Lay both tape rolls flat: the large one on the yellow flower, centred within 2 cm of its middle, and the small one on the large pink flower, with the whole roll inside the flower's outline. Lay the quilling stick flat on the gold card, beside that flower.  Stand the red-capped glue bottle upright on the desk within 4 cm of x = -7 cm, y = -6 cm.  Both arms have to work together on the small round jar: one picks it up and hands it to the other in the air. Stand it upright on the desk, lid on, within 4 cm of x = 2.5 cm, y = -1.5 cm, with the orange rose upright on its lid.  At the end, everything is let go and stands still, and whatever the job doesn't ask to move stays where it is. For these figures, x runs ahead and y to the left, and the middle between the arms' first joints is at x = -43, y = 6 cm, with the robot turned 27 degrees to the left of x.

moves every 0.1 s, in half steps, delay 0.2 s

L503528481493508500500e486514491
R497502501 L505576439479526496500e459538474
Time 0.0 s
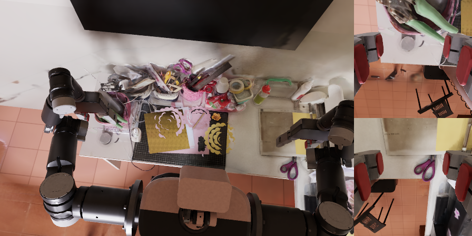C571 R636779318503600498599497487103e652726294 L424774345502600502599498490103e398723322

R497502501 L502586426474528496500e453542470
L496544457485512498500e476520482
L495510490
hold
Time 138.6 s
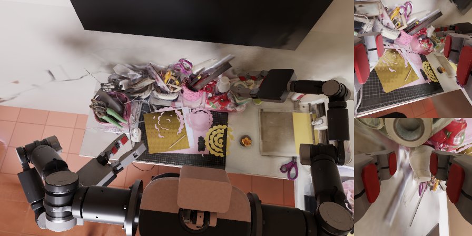C571 R580778392438568539447500415067e647727296 L463766319564524573571445456106e373735298

hold
hold
hold
hold
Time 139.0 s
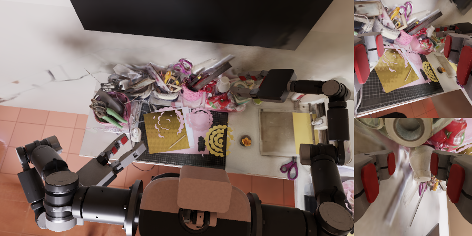C571 R580778392438568539447500415062e647727296 L463766319564524573571445456106e373735298

hold
hold
R500502500500500500505
hold
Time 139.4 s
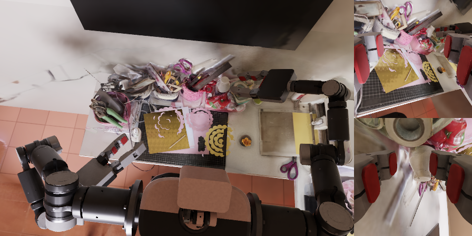C571 R580778392438568539447500415067e647727296 L463766319564524573571445456106e373735298

hold
R500500500500500500506
hold
hold
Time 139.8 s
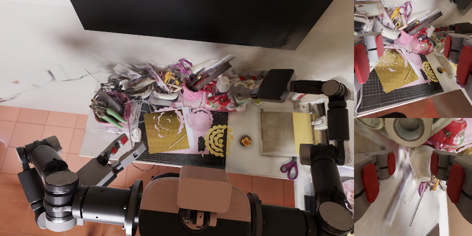C571 R580778392438568539447500415063e647727296 L463766319564524573571445456106e373735298

R498498499502496497500e497492505
R499496494507484485500e493476512
R500492488513470475500e485456519
R500488481519460467500e482444522
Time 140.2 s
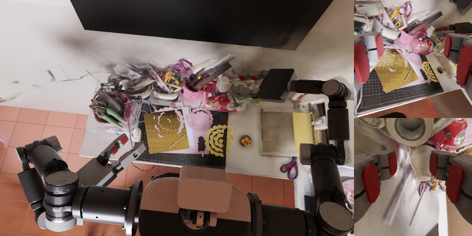C571 R580777392439570538452505413067e646724297 L463766319564524573571445456106e373735298

R506484475520454461500e479434522
R516480475520452458505e473424521
R523476474517452459500e472420515
R528476475514456464500e474426512
